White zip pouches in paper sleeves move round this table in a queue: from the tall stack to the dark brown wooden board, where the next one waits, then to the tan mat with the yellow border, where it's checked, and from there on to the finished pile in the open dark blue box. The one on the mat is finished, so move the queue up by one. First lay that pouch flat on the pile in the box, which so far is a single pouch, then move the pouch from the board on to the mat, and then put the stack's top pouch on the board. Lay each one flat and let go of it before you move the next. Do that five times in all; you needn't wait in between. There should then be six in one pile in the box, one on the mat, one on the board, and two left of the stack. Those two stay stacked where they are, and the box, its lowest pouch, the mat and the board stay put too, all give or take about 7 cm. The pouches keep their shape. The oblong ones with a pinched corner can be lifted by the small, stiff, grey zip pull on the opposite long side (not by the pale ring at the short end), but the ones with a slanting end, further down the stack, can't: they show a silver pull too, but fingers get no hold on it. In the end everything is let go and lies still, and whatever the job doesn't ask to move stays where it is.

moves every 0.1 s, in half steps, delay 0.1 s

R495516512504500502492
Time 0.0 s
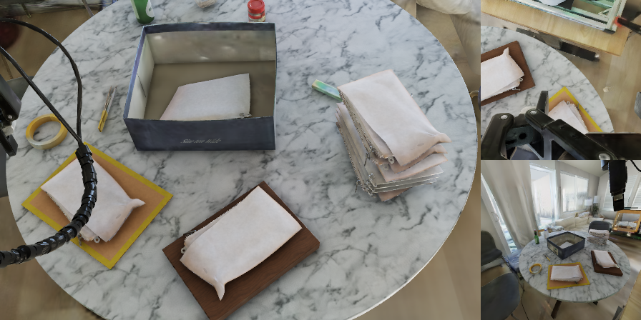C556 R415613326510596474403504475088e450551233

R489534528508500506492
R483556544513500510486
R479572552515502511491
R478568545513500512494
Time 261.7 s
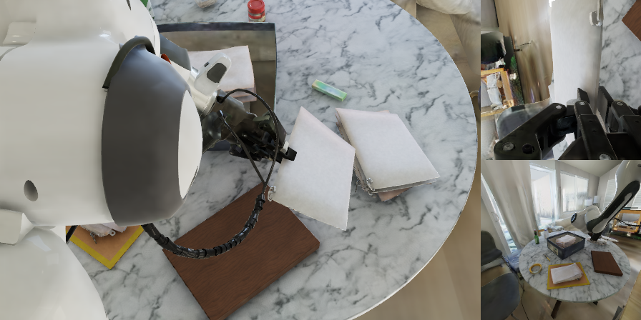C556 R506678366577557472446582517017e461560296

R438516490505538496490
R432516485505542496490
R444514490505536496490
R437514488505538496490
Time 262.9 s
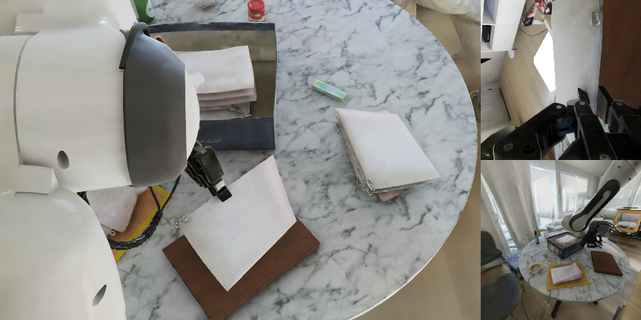C556 R477683350552557436461582542016e459566305

R446556489502534493490e492540546
R455564494501530492490
R465564499502526490490
R478568508503520492490
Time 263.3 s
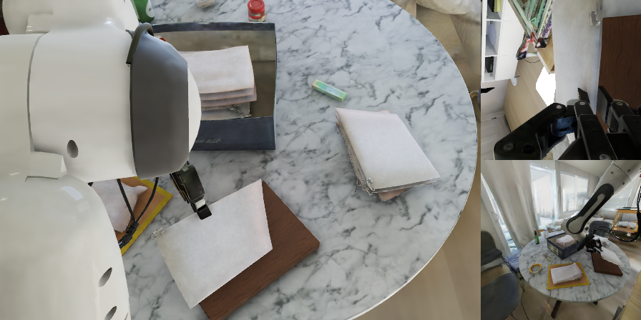C556 R468689345541556429468583547016e459569309

R488566513503514492490
R494562518505510493490
R496552520505508493490
R497546521505508493490
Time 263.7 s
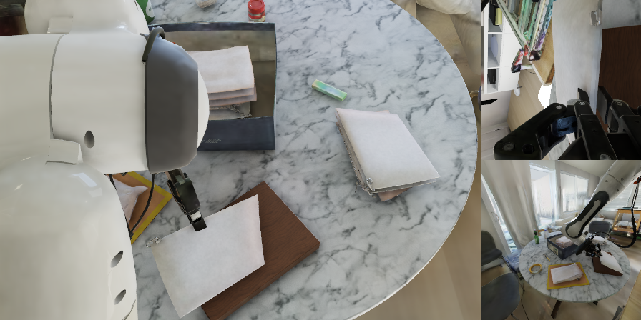C556 R466696344538555426471583547016e460573313

R500540521505506493490
R501538523505506493490
R503534521505504493490
R503534521505504493490
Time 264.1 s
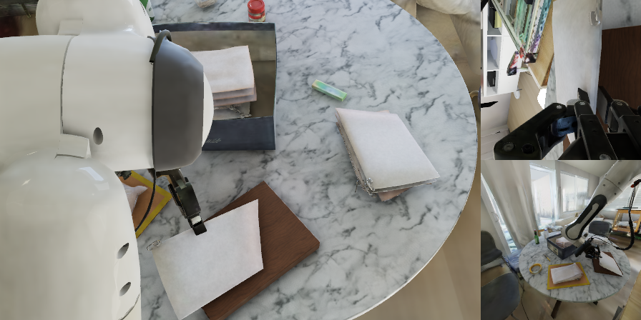C556 R465699344537555425472583547016e460575315

R503536521506504492490
R504534520506504492490
R504534520506502492490
R504528520506502492490
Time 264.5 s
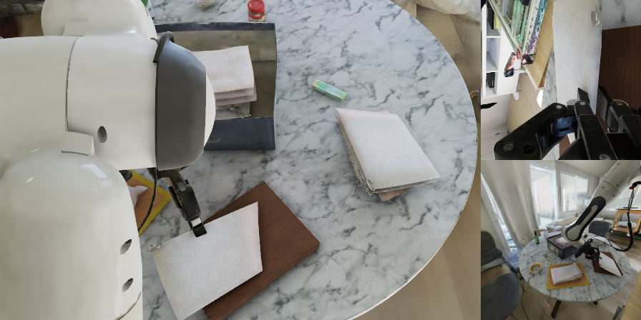C556 R465701344536555425472583548016e460576316

R505524522506502492490
R507522520506502492490
R507520520506502492490
R507520520506502492490
R507520520506502492490
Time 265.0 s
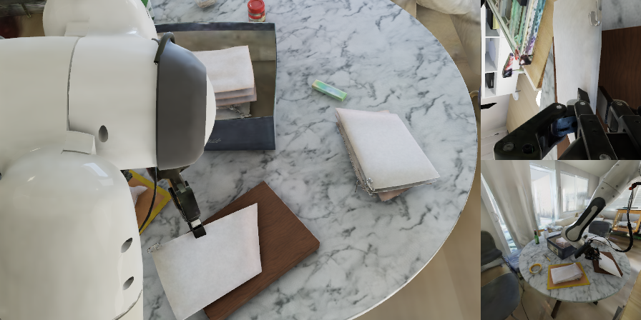C556 R465702344536556425472583548016e460577317

R507518518505502493490
R505516515
R505514515
R505510512
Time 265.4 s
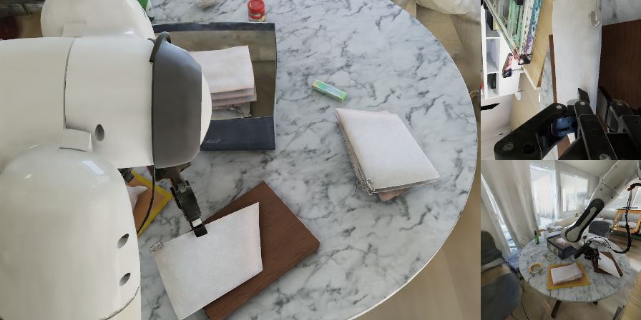C556 R465703345537555425475583549016e459577318

R505510512
R505510512
R503508510
R502506511503500500514
R502504511503498500505
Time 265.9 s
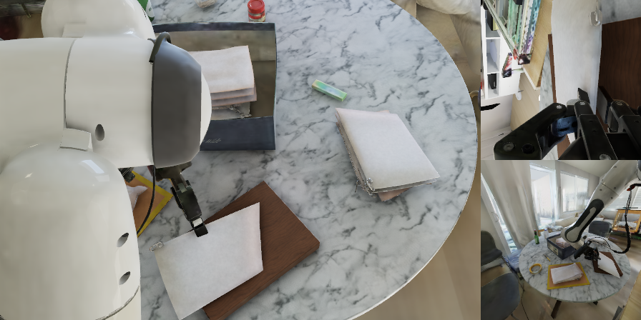C556 R465704345537555425475583549016e459578318

R500504516503498500510
R499500511
R497498515499498498505
R494496518
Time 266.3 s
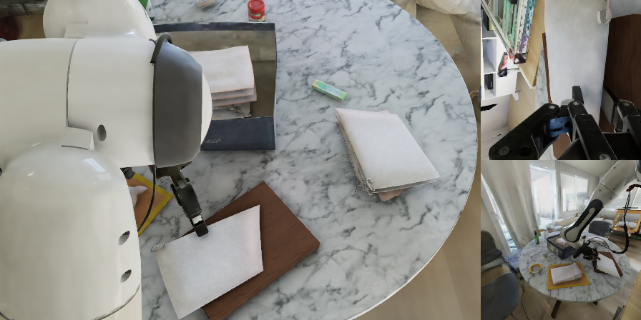C556 R465705347537557426475582551026e459579319

R488490529
R485484534
R483464536
R483450533
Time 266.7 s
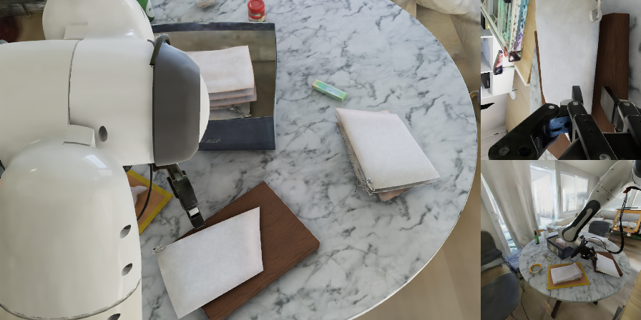C556 R463705352537558427474581552027e458580320

R477442520497494508494
R473438505497488521494
R462444490497480534488
R459446480501476541493
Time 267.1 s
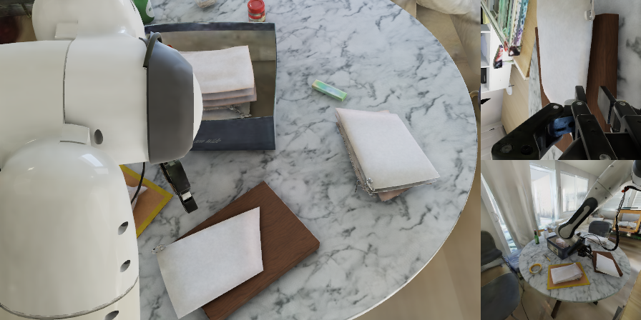C556 R459700358538560429469580552020e457580320

R458454473502472546495
R461464467506470547500
R463470463508468546500
R462474462508466546500
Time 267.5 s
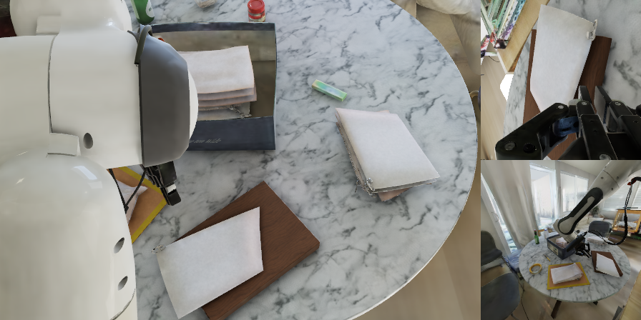C556 R452696359533569436447570548013e457574314

R463476460508464543500
R463476460510462542500
R465478462510462539500
R466478461511460538500
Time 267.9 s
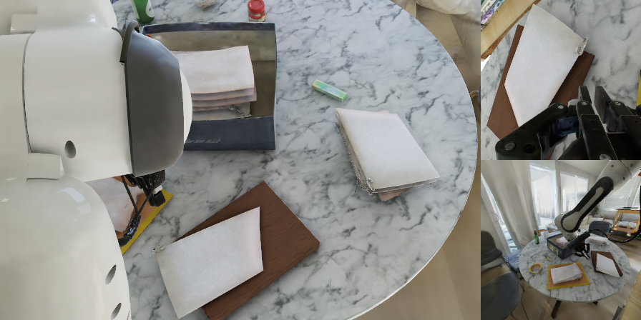C556 R444695358528579445426554540013e457567307

R467480462510460536500
R469480461512458535500
R470482462513458534500
R470482462515458532500
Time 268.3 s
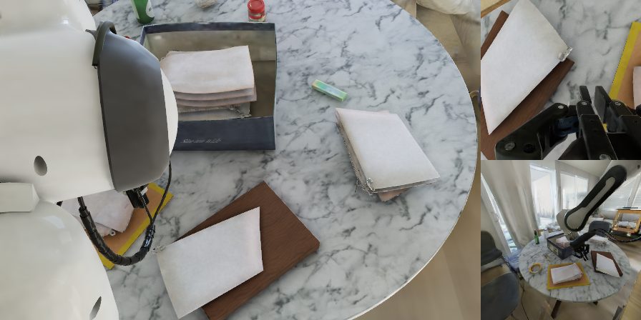C556 R437694358522587455411536526014e456561299

R473484463515456529500
R473484463515456527500
R474486464517454525500
R474488464518454524500
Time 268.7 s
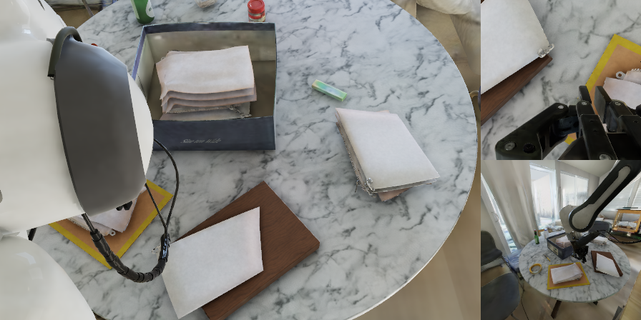C556 R429693357515593466402519509014e453557291

R477488464518452521500
R478490466521452519500
R480492467522452516500
R481494466522452516500
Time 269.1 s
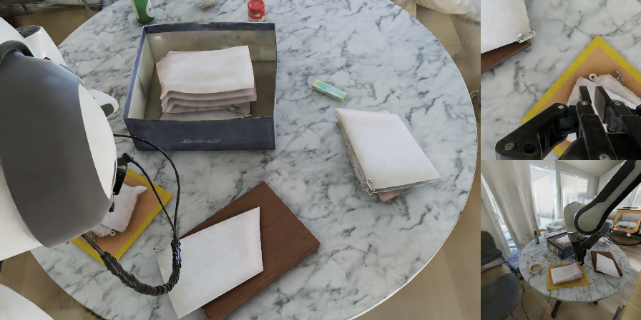C556 R422693356508597478401505487014e450553284

R483498467522454513500
R487500469522456510500
R494500471518464506500
R499502472515472503500
